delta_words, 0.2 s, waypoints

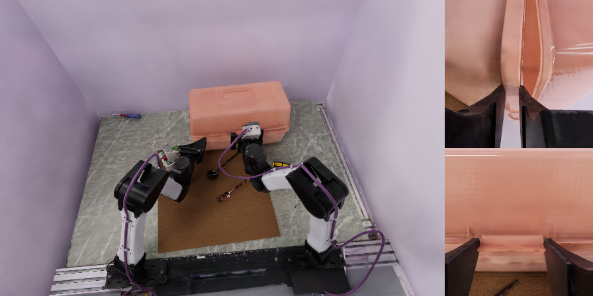R 67 785 583, -13 1 99, 99 0 13, 68. L -99 834 578, 14 5 99, 0 -100 5, 14. Camera 946, -2 84 55, 100 2 0

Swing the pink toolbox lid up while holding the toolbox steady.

R left 1 up 14 away 2 tipnear 4 tipright 1 close 18 L left 1 up 11 tipnear 4 close 14
